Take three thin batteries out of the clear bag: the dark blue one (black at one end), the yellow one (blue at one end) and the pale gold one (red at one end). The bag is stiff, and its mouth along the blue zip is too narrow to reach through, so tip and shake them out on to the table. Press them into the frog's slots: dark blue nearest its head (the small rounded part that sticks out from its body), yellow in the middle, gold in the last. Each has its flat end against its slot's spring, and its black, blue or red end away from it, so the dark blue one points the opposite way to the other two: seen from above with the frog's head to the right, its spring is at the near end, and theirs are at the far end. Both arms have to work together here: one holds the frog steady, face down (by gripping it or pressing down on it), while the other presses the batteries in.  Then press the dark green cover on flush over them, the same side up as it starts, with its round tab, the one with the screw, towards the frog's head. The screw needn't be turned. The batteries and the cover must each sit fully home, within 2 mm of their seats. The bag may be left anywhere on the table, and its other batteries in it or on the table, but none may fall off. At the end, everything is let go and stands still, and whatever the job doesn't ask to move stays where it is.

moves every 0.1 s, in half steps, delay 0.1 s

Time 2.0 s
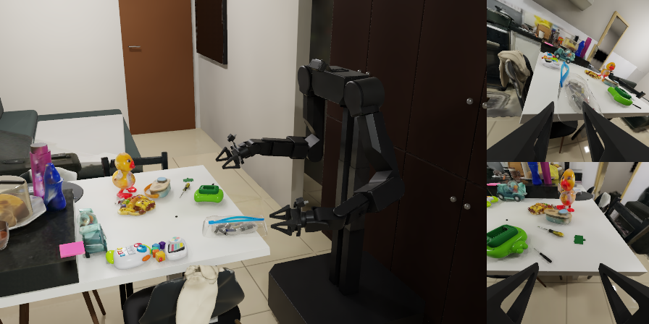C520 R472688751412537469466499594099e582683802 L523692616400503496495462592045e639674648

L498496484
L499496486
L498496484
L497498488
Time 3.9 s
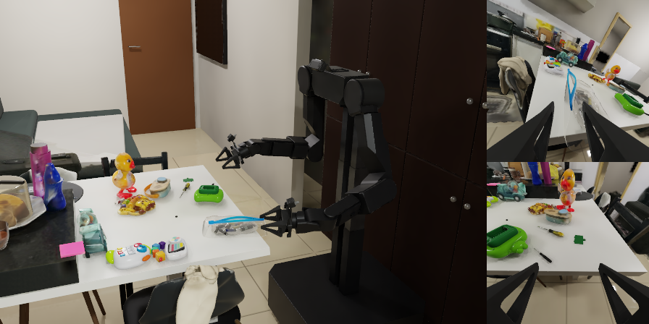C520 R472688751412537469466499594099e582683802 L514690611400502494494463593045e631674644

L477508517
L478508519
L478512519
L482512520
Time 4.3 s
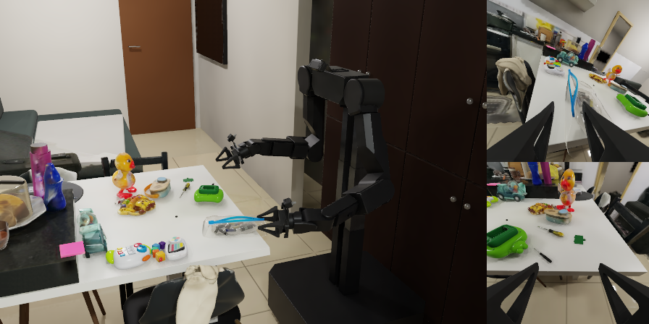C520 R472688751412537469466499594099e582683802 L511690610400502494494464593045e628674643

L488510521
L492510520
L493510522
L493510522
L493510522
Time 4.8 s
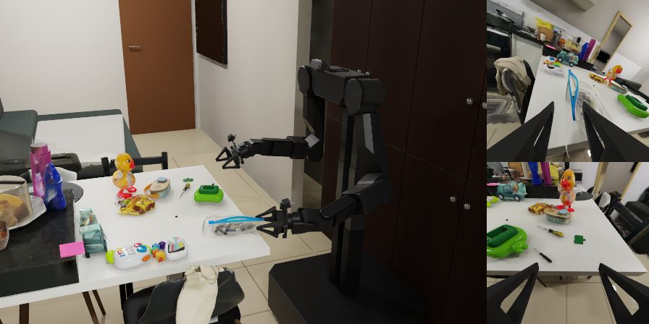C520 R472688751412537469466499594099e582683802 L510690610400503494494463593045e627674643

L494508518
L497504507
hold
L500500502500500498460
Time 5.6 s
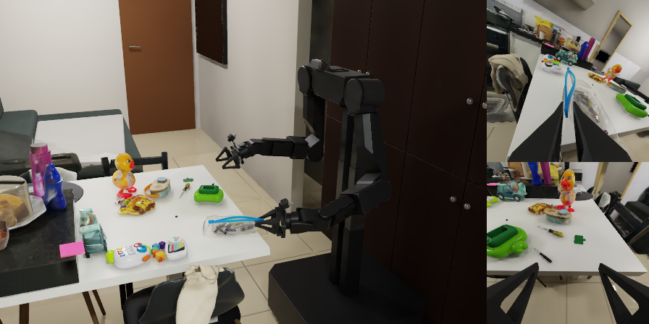C520 R472688751412537469466499594099e582683802 L510691612400503495494463593015e626675644

L500500502500500500486
L497488507515506501490
L495478513529512502490
L491474525532510505490
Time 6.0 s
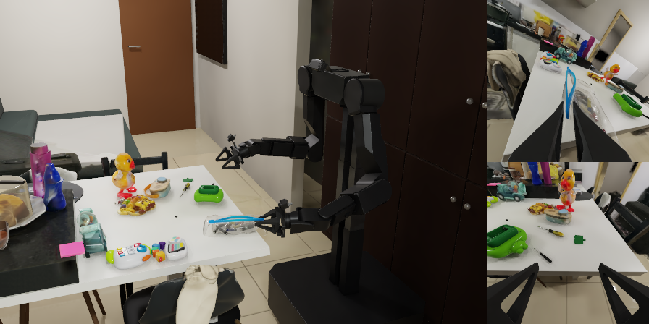C520 R472688751412537469466499594099e582683802 L509691613400505497495459591015e626675644

L486472530533506509490
L478474546534502513490
L474474555532498515490
L473478563534498515490
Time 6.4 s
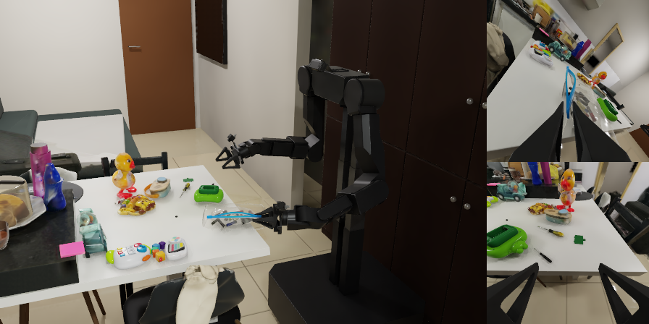C520 R472688751412537469466499594099e582683802 L508691620400504503500438578014e625677648

L476480565534498515490
L475480563534498513490
L474482565535498510490
L475486569535498510490
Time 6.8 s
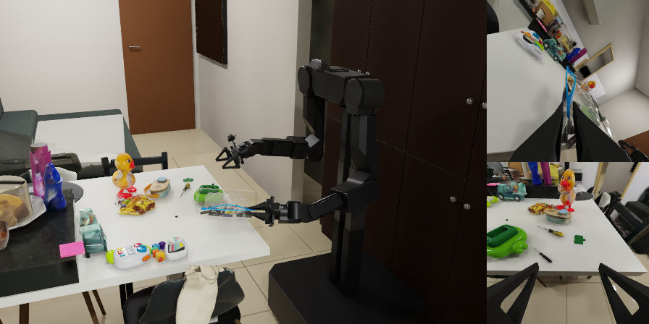C520 R472688751412537469466499594099e582683802 L502689631400496500503421561014e620682660

L476486573535500510490
L478486566535500510490
L482484555531498509490
L486486536522498507490
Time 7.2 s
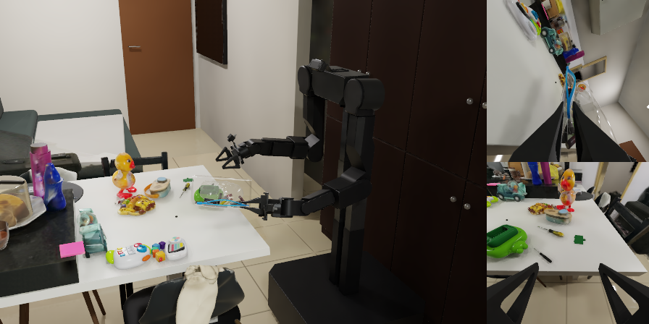C520 R472688751412537469466499594099e582683802 L496690646400492497506407536014e616685674

L490486529520500508490
L491488523522500507490e497500505
L491490523520500508490e498500500
L494492520509502504490
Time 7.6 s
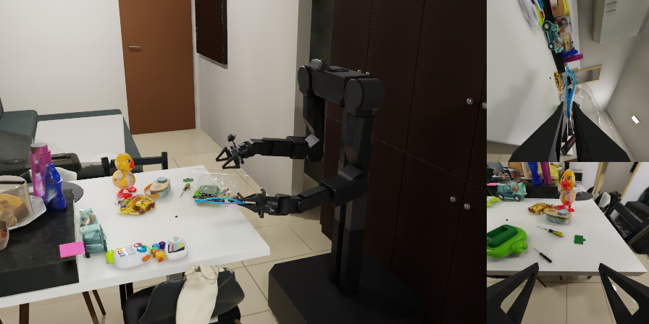C520 R472688751412537469466499594099e582683802 L494689653401490494509402520014e614686679

L498496509511498504490
L498496511513500505490
L497496513515500505490e503500493
L496500511513500503490e503498485
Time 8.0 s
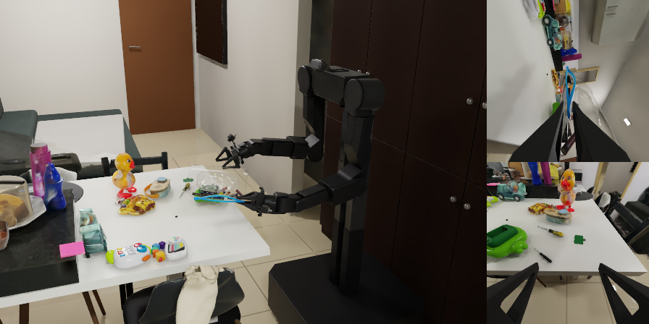C520 R472688751412537469466499594099e582683802 L492689656401488493511401512014e613686680

L497500515509502502490
L500502502511500502490
L503500495506498501490
L503498493e505498485
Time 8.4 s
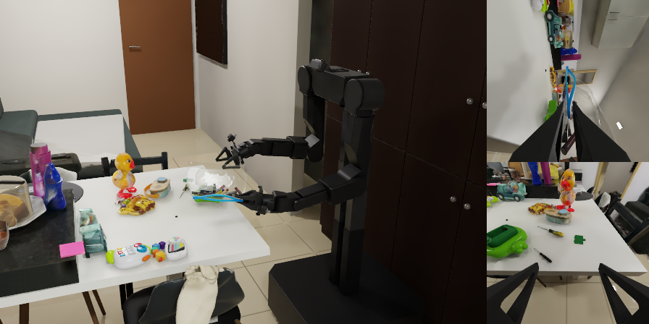C520 R472688751412537469466499594099e582683802 L491689659401488493512401504014e613686680

L503496495e505498485
L503494497
L505496487
L507496486
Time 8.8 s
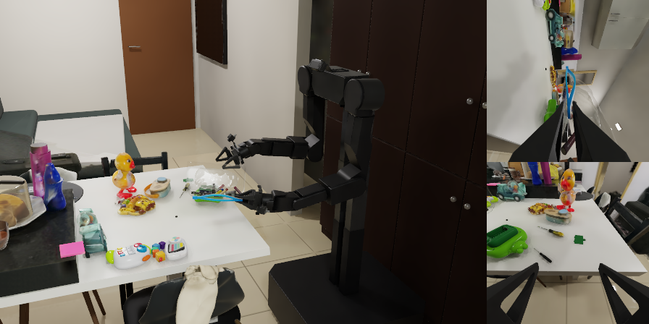C520 R472688751412537469466499594099e582683802 L491690660401488492512401503014e613686680

L505496487
L504496491
L501494496
L500494498
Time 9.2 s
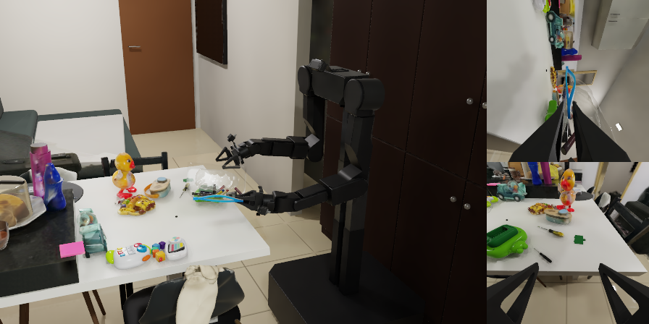C520 R472688751412537469466499594099e582683802 L491690659401488492512401503014e614686679

L500496498
hold
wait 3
L502502502517498502490
L504506501531494503490
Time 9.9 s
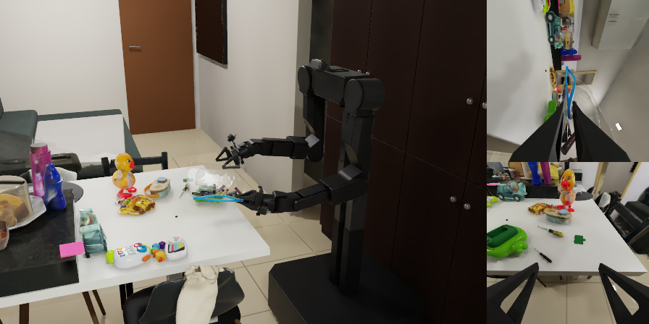C520 R472688751412537469466499594099e582683802 L492689658401487492513401501014e614686679

L502508508533492503490
L499506515535494502490e500502518
L494500520530498504490e499500504
L494494520517504504490
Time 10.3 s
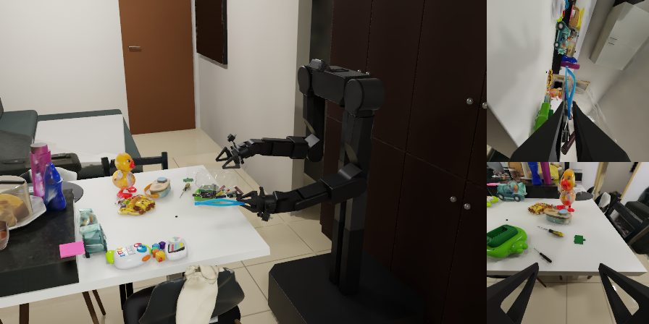C520 R472688751412537469466499594099e582683802 L493691656402488483515403480014e614686682

L496498509519504504490
L497498507521502503490
L496496509521502503490e500500492
L496494509521500503490e500500490
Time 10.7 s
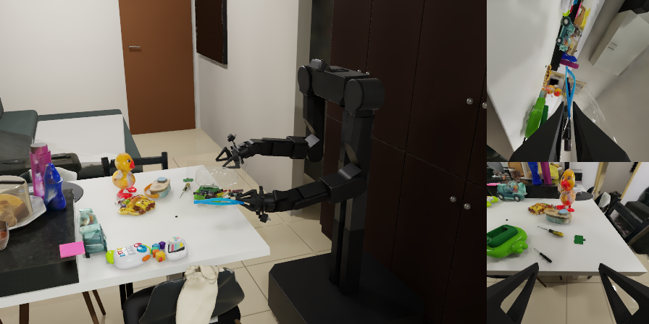C520 R472688751412537469466499594099e582683802 L492690658402488483518408464013e614686682

L492498518515506503490
L496498509519502502490
L495500507520502499490
L496494509521502503490
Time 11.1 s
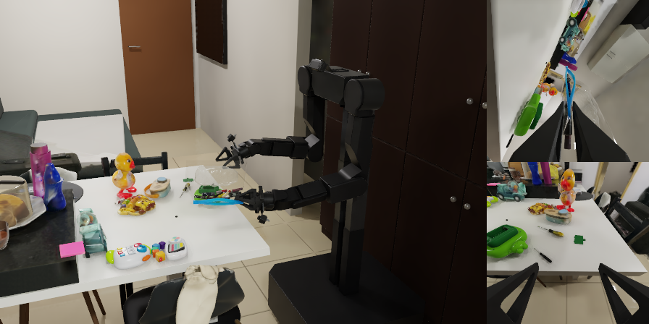C520 R472688751412537469466499594099e582683802 L491690659402489483518414451013e614686681

L497494507521502503490
L496496511523502503490
L497494513522504505490
L499496513522506505490
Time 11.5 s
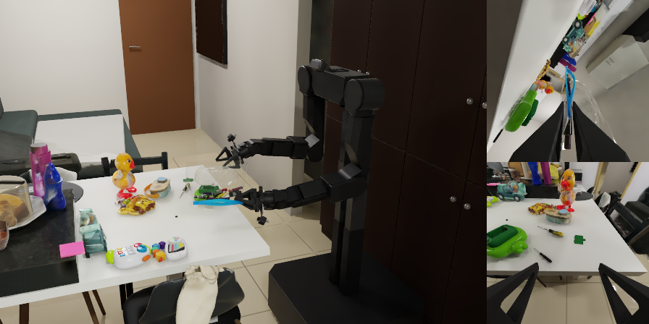C520 R472688751412537469466499594099e582683802 L491690659402490484518422439013e614686683

L500498510521506503490e494500545
L502498510521506501490e492500553
L502494510523502503490
L502494510522504505490
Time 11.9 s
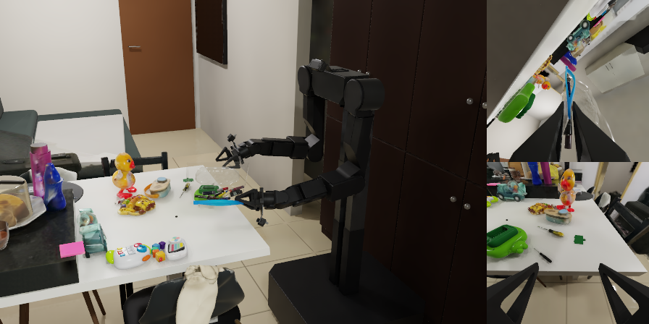C520 R472688751412537469466499594099e582683802 L492690660401491487516432428013e613686687

L501498506515502503490
L498500509e490498529
L497500513e490498529
L496498511
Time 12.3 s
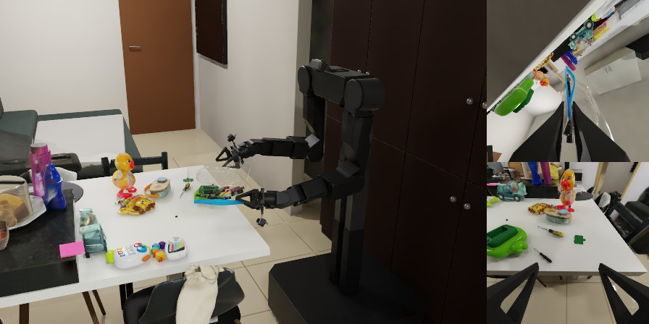C520 R472688751412537469466499594099e582683802 L493689659401490488515438423013e613686689

L496498511
L496498511
L496500511
L498500509
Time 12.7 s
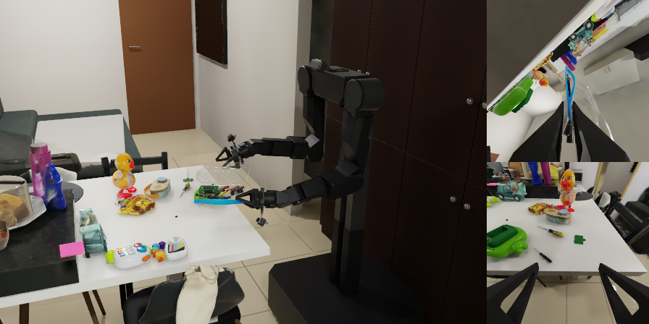C520 R472688751412537469466499594099e582683802 L492689660401490488516439422013e613686691

hold
hold
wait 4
L497500497485498495490
L495500495469494489490
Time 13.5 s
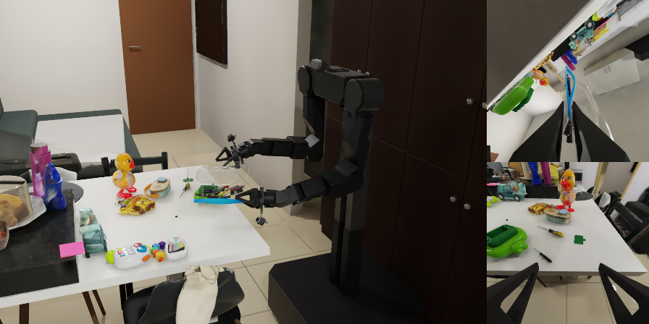C520 R472688751412537469466499594099e582683802 L492689661401490488516439422013e613686692

L495498495464494488490
L494494499462496488490
L496494493462496488490
L501496487462496488490
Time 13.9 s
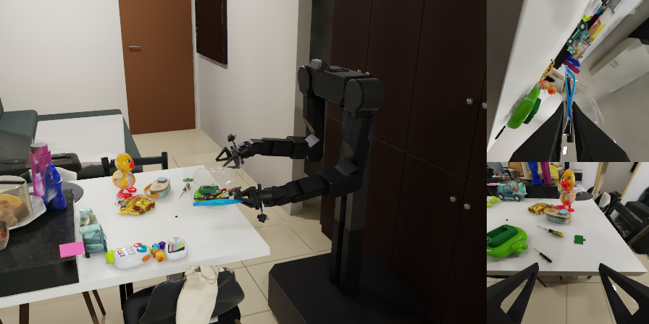C520 R472688751412537469466499594099e582683802 L491690661401497484512420442013e612686690

L503494485460500488490
L502492489461504490490e517498429
L505492487459504491490e519496420
L508496488455506490490
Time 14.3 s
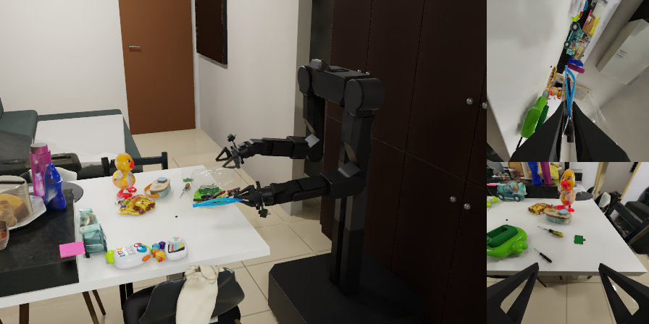C520 R472688751412537469466499594099e582683802 L491689660401501483505407465013e614686684

L506492492461504490490
L503490497461504490490
L505486493459504491490
L504488491459506493490
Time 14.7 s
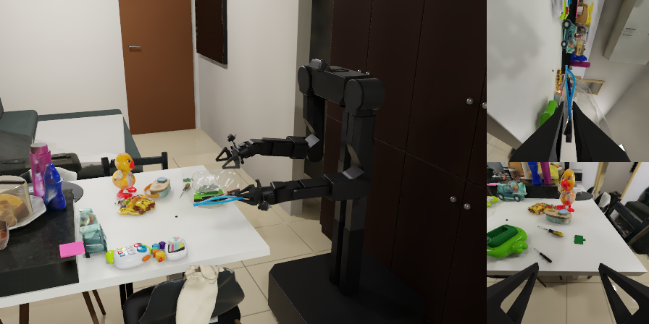C520 R472688751412537469466499594099e582683802 L491688660401504484498401490013e615685676

L503486493460506495490
L501484496459504493490
L499482496458504495490
L497474495458506497490
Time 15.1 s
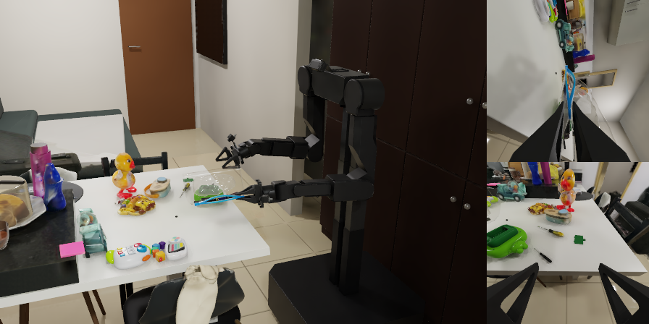C520 R472688751412537469466499594099e582683802 L492688660401507486490402517013e617684669

L496484491486502501490
L497490488513500505490
L498502490530498507490
L499508486534494507490
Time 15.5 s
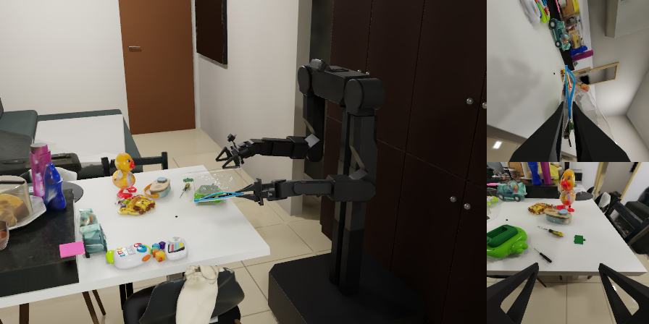C520 R472688751412537469466499594099e582683802 L492685660401505488492404526013e617683666

L501520494540494505490
L502524498540496505490
L501524494534496505490
L501526494531496503490
